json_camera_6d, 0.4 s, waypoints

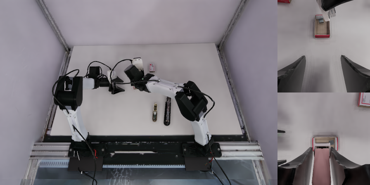R -9 -80 1024, -9 -36 93, 99 -15 4, 26. L -107 -47 1069, 96 -2 27, 15 86 -48, 60. Camera 957, -3 -49 -87
{"right": {"position": [-0.009, -0.080, 1.024], "rotation": [-0.123, -0.921, -0.370, 0.989, -0.146, 0.035], "gripper": 0.026}, "left": {"position": [-0.107, -0.047, 1.069], "rotation": [0.222, -0.507, -0.833, 0.153, 0.862, -0.483], "gripper": 0.060}}

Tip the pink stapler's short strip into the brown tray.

{"right": {"position": [-0.019, -0.115, 1.029], "rotation": [-0.078, -0.805, -0.588, 0.990, -0.130, 0.046], "gripper": 0.000}, "left": {"position": [-0.107, -0.047, 1.068], "rotation": [0.228, -0.509, -0.830, 0.149, 0.861, -0.486], "gripper": 0.059}}
